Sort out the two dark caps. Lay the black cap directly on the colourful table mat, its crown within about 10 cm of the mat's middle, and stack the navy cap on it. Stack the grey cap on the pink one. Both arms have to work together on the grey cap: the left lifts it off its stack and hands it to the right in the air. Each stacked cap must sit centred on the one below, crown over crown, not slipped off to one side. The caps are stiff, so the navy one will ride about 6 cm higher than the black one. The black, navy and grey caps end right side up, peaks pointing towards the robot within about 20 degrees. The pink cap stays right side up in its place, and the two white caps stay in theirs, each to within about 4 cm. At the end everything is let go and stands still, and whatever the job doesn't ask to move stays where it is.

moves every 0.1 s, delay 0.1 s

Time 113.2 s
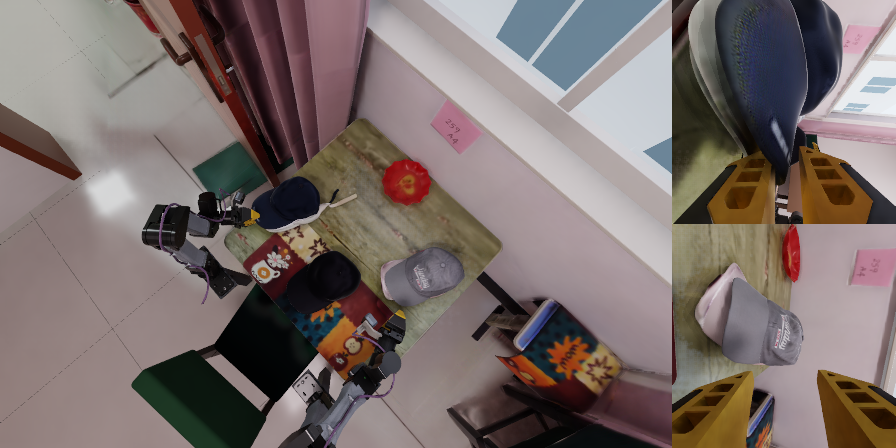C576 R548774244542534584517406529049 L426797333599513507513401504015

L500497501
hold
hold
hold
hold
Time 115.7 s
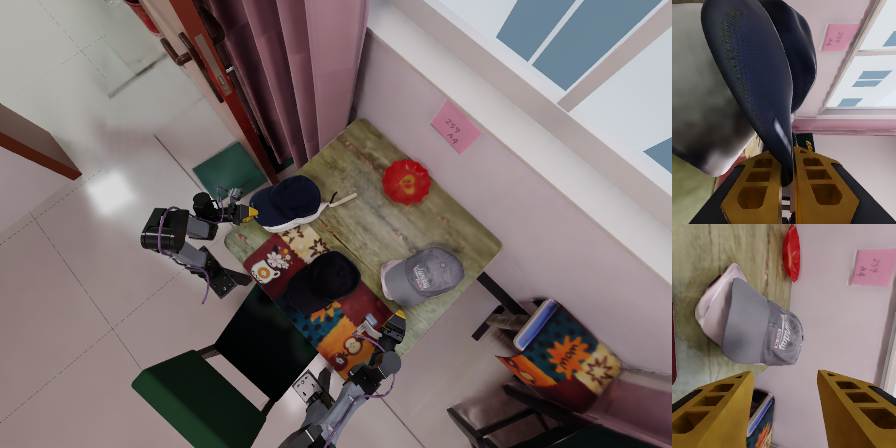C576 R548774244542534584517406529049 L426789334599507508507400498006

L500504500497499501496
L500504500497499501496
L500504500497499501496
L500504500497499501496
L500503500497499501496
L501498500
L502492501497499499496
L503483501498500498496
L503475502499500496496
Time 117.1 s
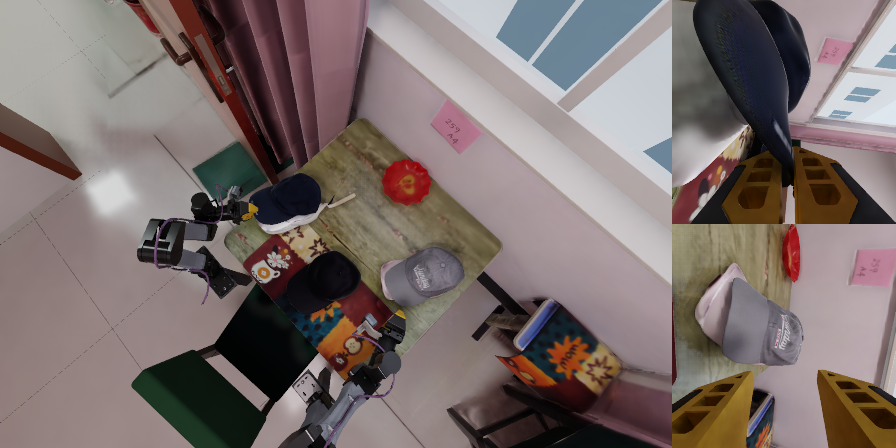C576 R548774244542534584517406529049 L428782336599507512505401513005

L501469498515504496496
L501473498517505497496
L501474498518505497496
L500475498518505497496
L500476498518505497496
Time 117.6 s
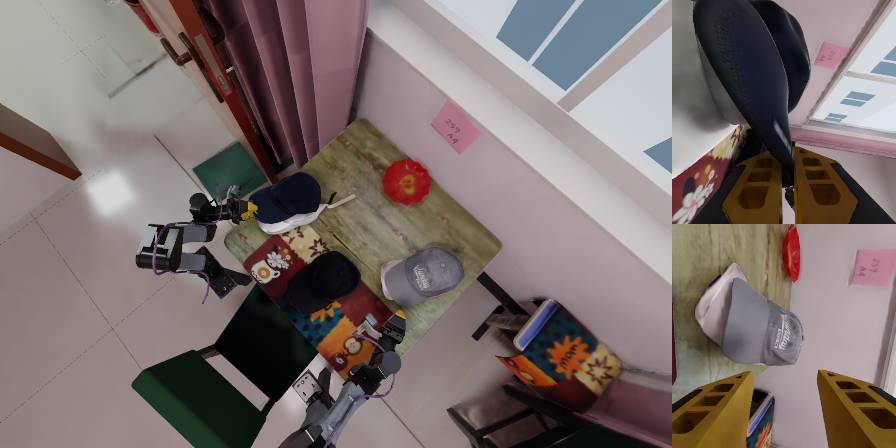C576 R548774244542534584517406529049 L428779336599506513504401517005

L500477498517505497496
L500478499517505497496
L500482500515503498497
L500486500512502498496
L500491500509500499496
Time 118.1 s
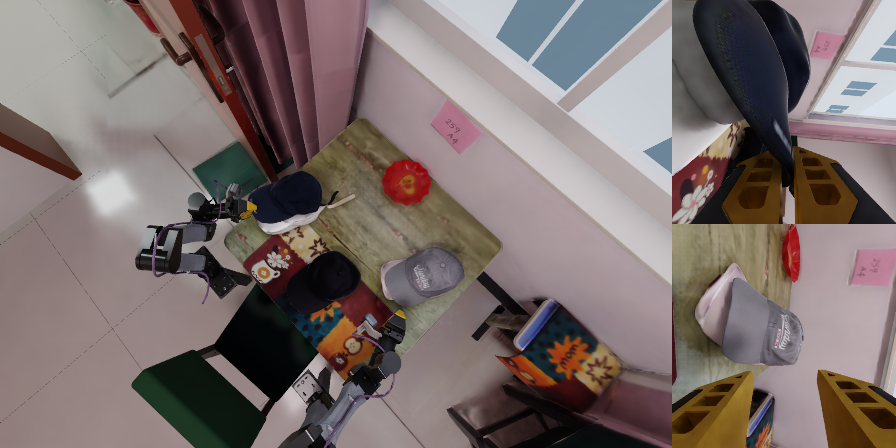C576 R548774244542534584517406529049 L428775335600503509503400508005

L500495501506500499496
L500498502504499500497
L499499502
L500501502
L500501502
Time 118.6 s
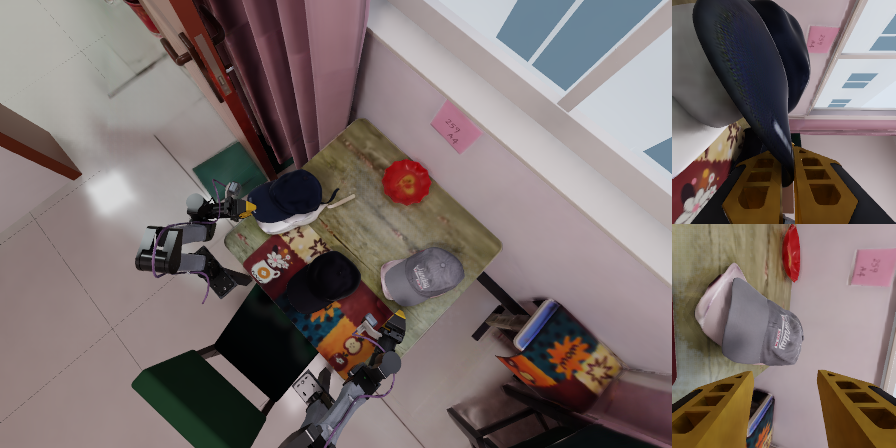C576 R548774244542534584517406529049 L428773335600502508502400501005

hold
L500501502
L500501502
L500502501
L499502501
hold
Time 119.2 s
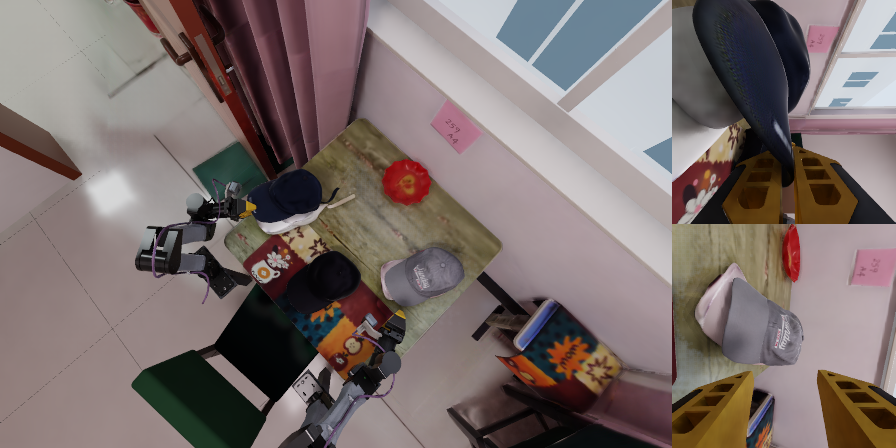C576 R548774244542534584517406529049 L428773335600502508502400500005

hold
hold
hold
hold
hold
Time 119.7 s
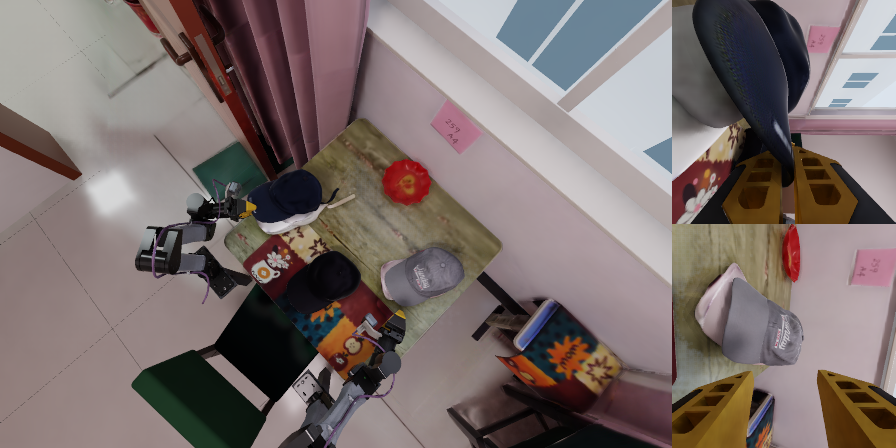C576 R548774244542534584517406529049 L428773335600502508502400501005

L502491501499500499497
L503482501
L505469502499500498497
L506460504498499497497
L511457501496498497497
L514456498494497498497
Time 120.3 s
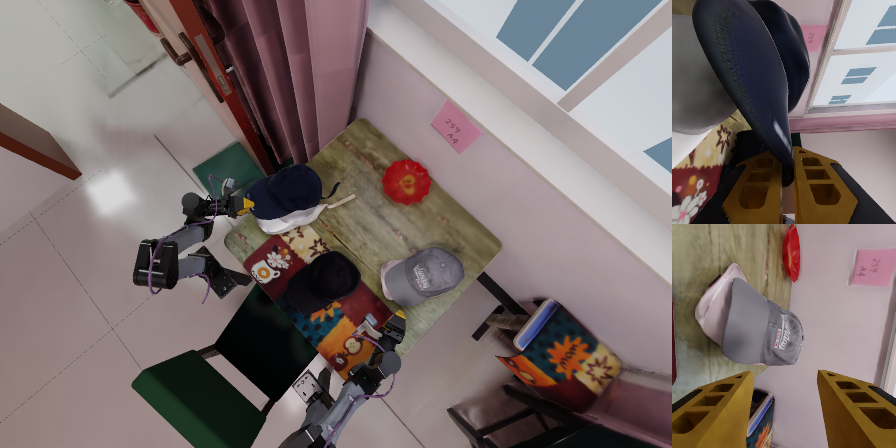C576 R548774244542534584517406529049 L429763335600499508500400494005

L519461489494494499497
L522467483494491500497
L523483477493488501497
L521495478494486503497
L515503488494486503497
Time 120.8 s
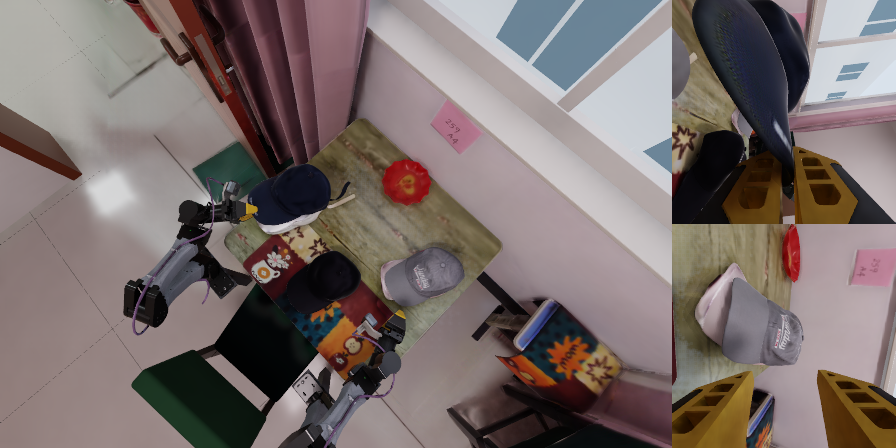C576 R548774244542534584517406529049 L438745323600495509496401490005

L513510489495485504497
L513513486497485504497
L513514481498486504497
L511515479500486503497
L510520482499484504497
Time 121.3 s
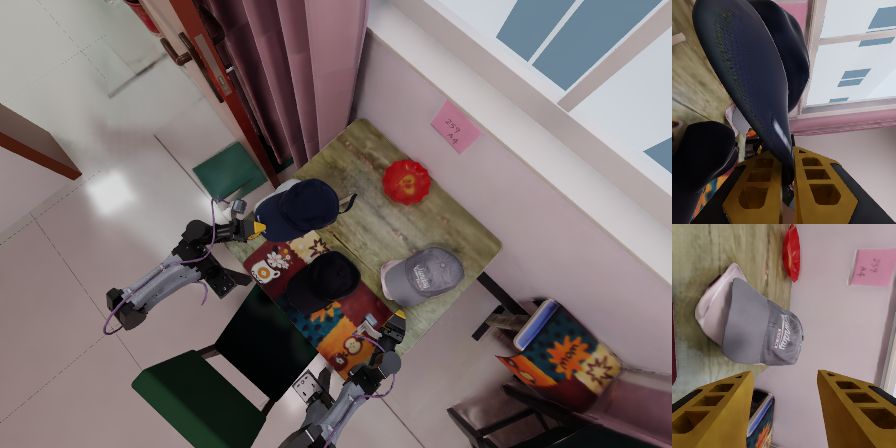C576 R548774244542534584517406529049 L445744308599496514498401490005

L511522482500484505497
L512519483500483504497
L511513485501482502497
L512509485502482501497
L508506498502483500497
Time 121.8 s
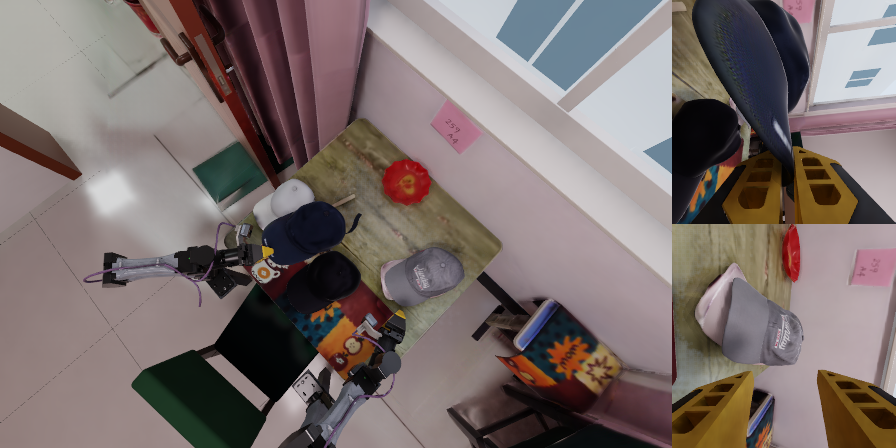C576 R548774244542534584517406529049 L450750290599502516504401489005

L510499498501484497497
L512492492501485494497
L516489476500489494497
L512486483499492493497
L512477486498490490497
